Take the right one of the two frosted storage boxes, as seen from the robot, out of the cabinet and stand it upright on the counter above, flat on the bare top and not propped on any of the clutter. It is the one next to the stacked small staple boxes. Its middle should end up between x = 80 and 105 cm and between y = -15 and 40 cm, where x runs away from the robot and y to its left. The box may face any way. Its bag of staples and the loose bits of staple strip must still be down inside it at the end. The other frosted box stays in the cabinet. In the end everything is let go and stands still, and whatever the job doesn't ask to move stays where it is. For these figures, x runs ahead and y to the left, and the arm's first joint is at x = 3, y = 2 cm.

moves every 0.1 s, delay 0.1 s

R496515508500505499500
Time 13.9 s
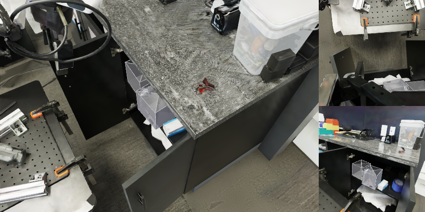C556 R443614359475597496454492589084e345546327

R492529516499509498500
R488549527499516497500
R483562535499520496500
R481569539499523496500
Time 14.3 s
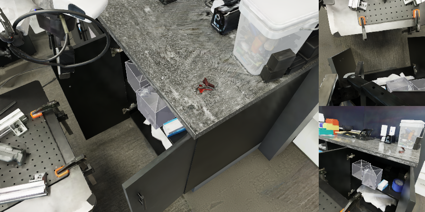C556 R442626364476597497464494593084e345546327

R480571539500524495500
R483571538500525494500
R486571536500526494500
R490571535499527495500
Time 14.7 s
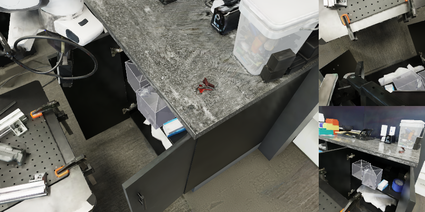C556 R437648376481598500486497599084e346546329

R493573535499527495500
R498574535499527496500
R500576535499527496500
R504576534499527496500
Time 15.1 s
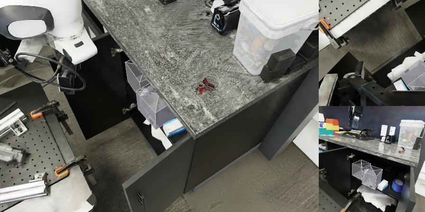C556 R436673387487599503515499599084e354547335

R506577533499527496500
R509578531499528496500
R511579530499528497500
R514580528499528497500
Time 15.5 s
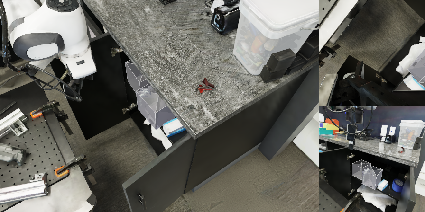C556 R438693394492600504537499593084e366551344

R517580526499528496500
R523579525498528496500
R527579523497528496500
R532579523496528496500
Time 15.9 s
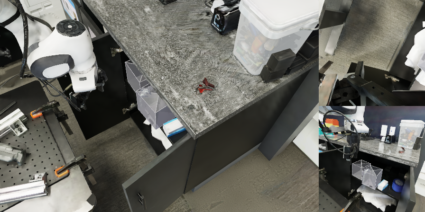C556 R440715401497600505561498579084e381562356

R536579523496528495500
R543576527500522493500
R548574531503516491500
R549562532508510487500
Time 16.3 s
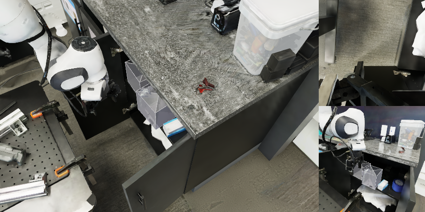C556 R449737407503600504577495563084e393578369

R547551530512506482500
R539537527514504482500
R531527524514503483500
R525517518511502487500
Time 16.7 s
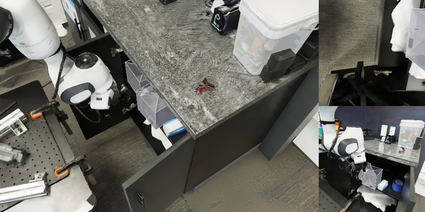C556 R460750415522596515576474559084e400593375

R522510513509502490500
R516505510506501494500
R511502507504500497500
R508500505
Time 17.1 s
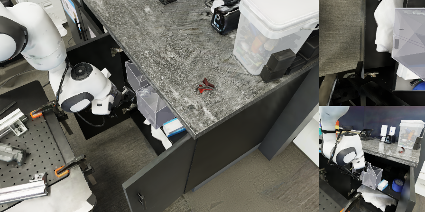C556 R464752417529593521575464555084e404600375

R506499504
R505499503
R504500502
R503500501
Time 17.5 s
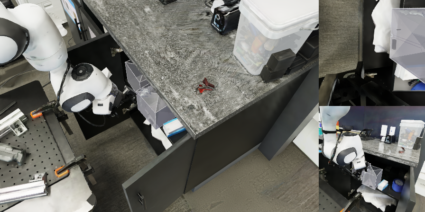C556 R465752418530593522575463555084e404600374

R502501500
hold
hold
hold
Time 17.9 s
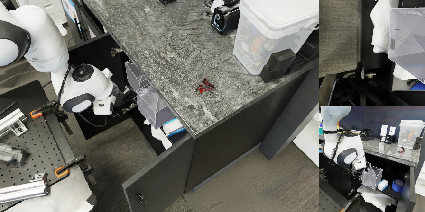C556 R465752418530593522575463555084e405601373

hold
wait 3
R508501508499500501486
R516502516498499502486
R524507523498499502478
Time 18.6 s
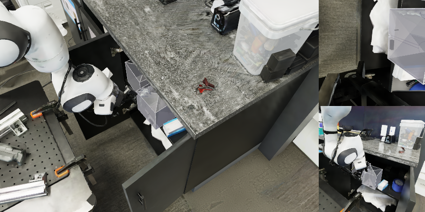C556 R467752420530593523574463555072e405602374

R529510527497499503488
R532514527497499502489
R532517526
R529521522
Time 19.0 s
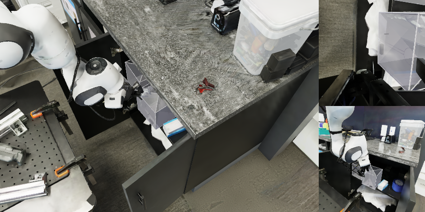C556 R475754427527594522574465557058e406607376

R525525519
R518528514
R513530510
R509530507
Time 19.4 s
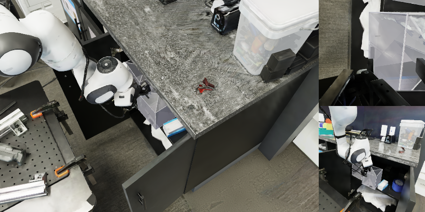C556 R481760431527594522574465558058e406615377

R506530506
R504521505
R503513504
R502505503
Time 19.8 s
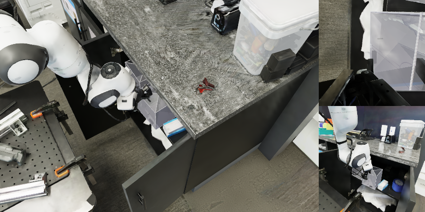C556 R482767432527594522574465558058e407622378

R502501503
R501500502
hold
hold
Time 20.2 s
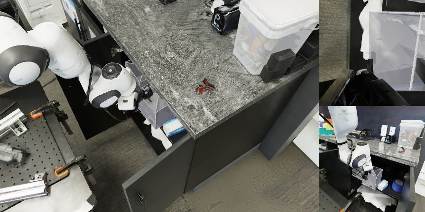C556 R483767433527594521574465558058e407623379

hold
hold
R499500498500501501485
R499500498500501501485
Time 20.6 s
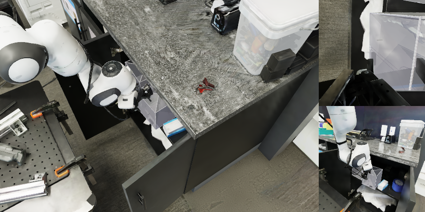C556 R482767433527594520574466558056e406623380

R497500496499501502476
R495500496498501503485
R493499495497501505478
R491498495496501506485
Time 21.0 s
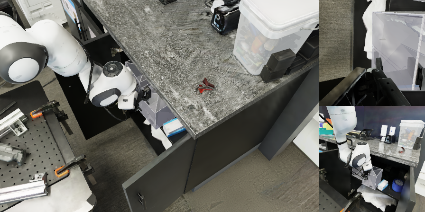C556 R482768432525595519575468558029e406623380

R487497493495501507484
R485496493495501507492
R486495493495500506487
R487495494496500505494
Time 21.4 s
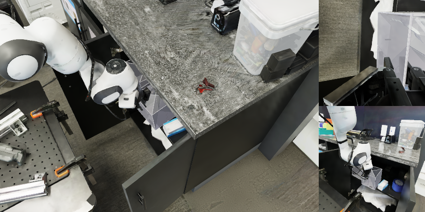C556 R480769431520597515577475559012e405622381

R489495494497501504488
R492494496499501502493
R494493497499501502494
R496491499
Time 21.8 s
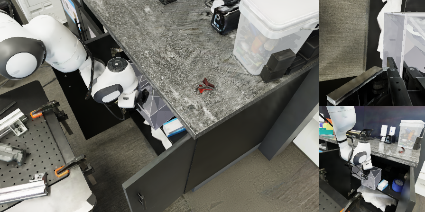C556 R478770430517598513577479560004e405622381

R496491499
R496491499
R497492499
R498492499
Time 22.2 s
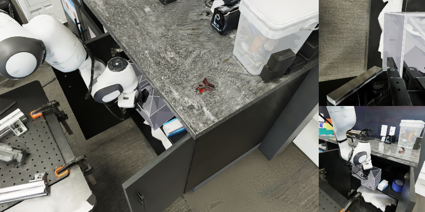C556 R477770430516598512578480559004e404621381

R499492499
R501492500
R500490500
R497490499500500500496
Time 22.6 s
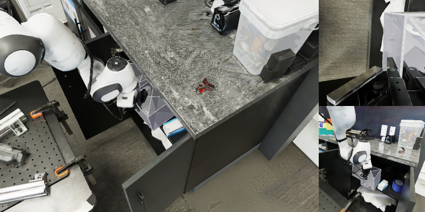C556 R476768429515598512578481559004e404619381

R493487496498500502496
R489485494497500503496
R491488495498499503496
R494492497
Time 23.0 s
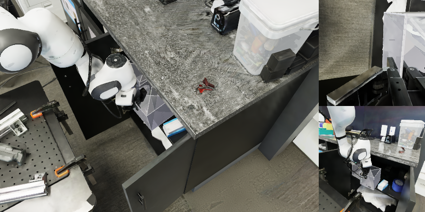C556 R474765428513599510579484560004e403615381

R497496498
hold
hold
R501501501
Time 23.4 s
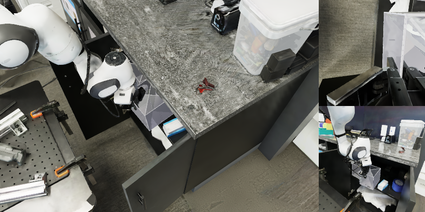C556 R473763427512599509579485560004e403613381

R502501502
R502501502
R490497494497499503496
R477493487495499507496
R461485478494500508496
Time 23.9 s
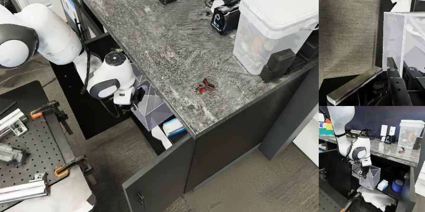C556 R471764426510599508579488560004e403611381

R450477471494500508496
R442466466495500505496
R436457462496499503496
R436446462
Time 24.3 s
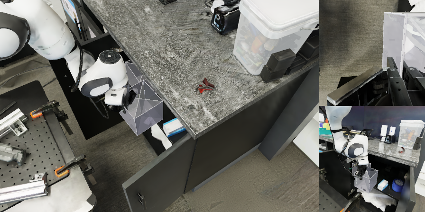C556 R457758419503600503580496560004e399600380

R439438462
R448427467
R458419471
R469412478
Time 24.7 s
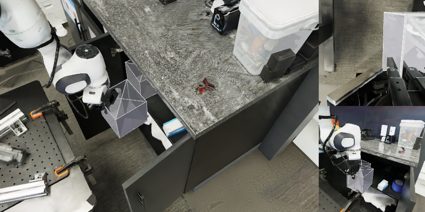C556 R442742410502600501579498561004e390582376

R477409483
R484407488
R489407493
R495407496
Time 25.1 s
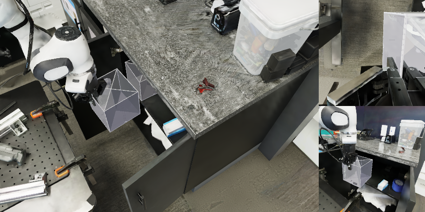C556 R437718406502600501579498561004e376563365

R498408497
R501409498
R503409498
R510410501
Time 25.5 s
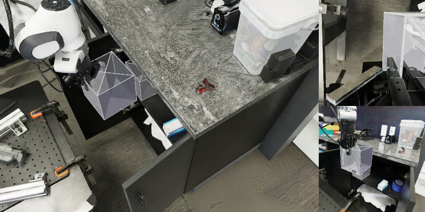C556 R435693405501600502579498562004e364552350

R516411504501502497496
R533418513500502497496
R548424521499502497496
R566445531498502496496
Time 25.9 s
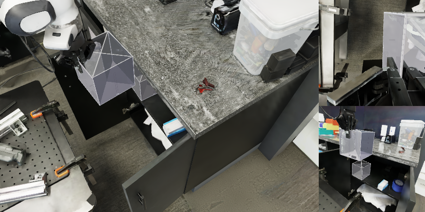C556 R438670407500600504579498562004e358548340

R580464537498501496496
R588484543497501497496
R593498547497500498496
R596505550497500499496
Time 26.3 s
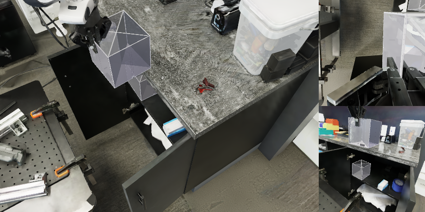C556 R455659415502600504580496560004e363551346

R597507552497499499496
R591510551498499499496
R585513549
R570518543
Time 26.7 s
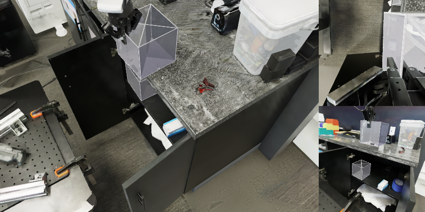C556 R477661426502600503581497559004e376561362

R558521536
R545523529
R535522523
R526519518
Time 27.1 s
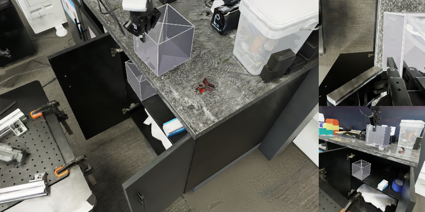C556 R488668433502600502580497559004e385572370

R521516515
R517514512
R515513511
R514510510
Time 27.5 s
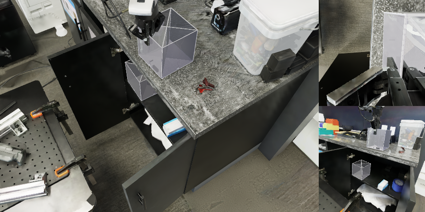C556 R489672434501600501580498559004e388576372

R514507510
R513507510
R513506510
R513506510
R513506509
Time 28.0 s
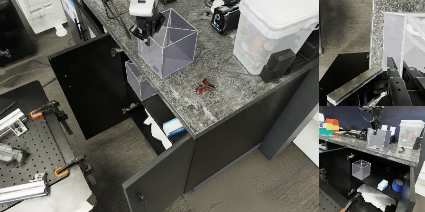C556 R490672434501600502580498560004e389577372

R512506508
R509505507
R506504505
R503504502
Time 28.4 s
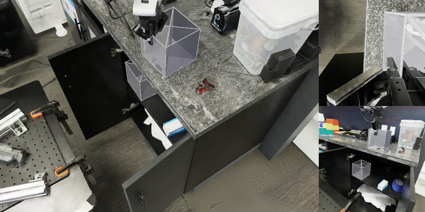C556 R493673436503600502580496560004e390578373

R500504500
R499504499
R498504499499500500518
R498504499499500500518
